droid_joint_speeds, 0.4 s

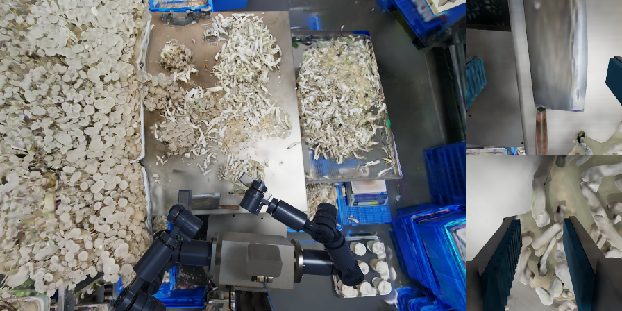R joints 30 123 152 41 141 -84 100, 304 21 92, 0 0 -100, 58 81 0, 24. L joints -117 96 -131 122 -21 77 -125, 188 315 165, -1 2 -100, 100 7 -1, 71. Camera 290 123 1242, 15 1 -99, 8 -100 1

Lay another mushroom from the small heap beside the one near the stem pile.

[0.01, 0.00, 0.00, 0.02, 0.01, 0.01, 0.00, 0.74, 0.00, 0.00, 0.00, 0.00, 0.00, 0.00, 0.00, 0.24]
